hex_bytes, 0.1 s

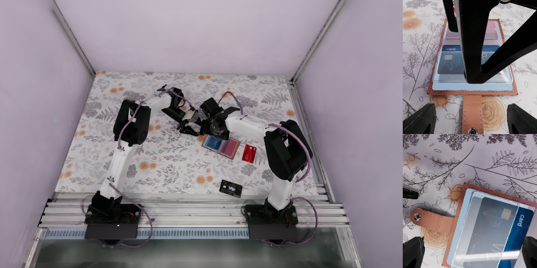R 86 790 455, -6 94 33, 98 11 -16, 79. L 21 806 481, 81 44 -38, -41 -1 -91, 58. Camera 850, 4 87 49, 100 -4 0

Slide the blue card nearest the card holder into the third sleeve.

8037EC80879A7CE89723C80080080080080080060C
